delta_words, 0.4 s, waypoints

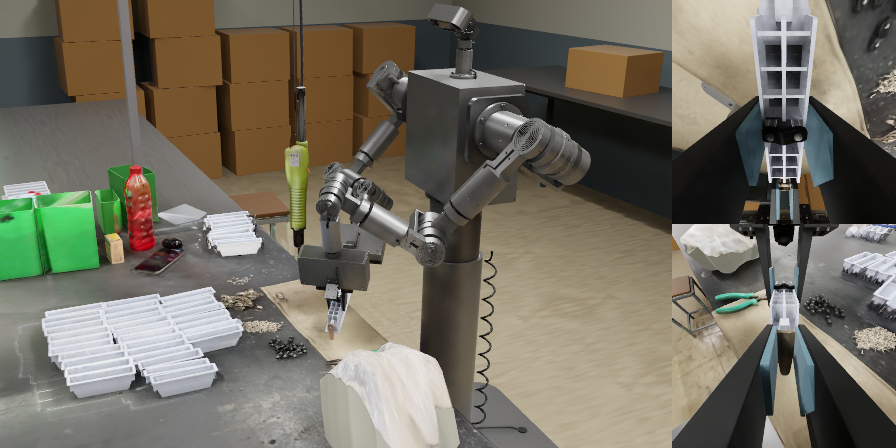R 23 758 1683, -20 56 -80, -97 0 24, 11. L 4 775 1597, 7 94 33, -97 -1 23, 24. Camera 871, 0 34 94, 100 0 0

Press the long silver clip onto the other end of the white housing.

R left 1 down 1 near 5 tipaway 0 close 11 L up 1 away 1 cw 1 close 10
